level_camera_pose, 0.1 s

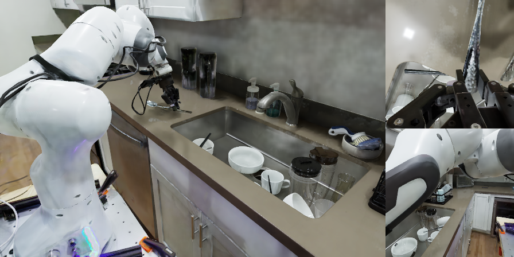R -91 477 1128, 33 91 -23, 41 8 91, 21. Camera 526, -1 47 88, 100 2 0
R477619532533591477541508591021

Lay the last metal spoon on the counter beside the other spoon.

R477622535533592480541505591000
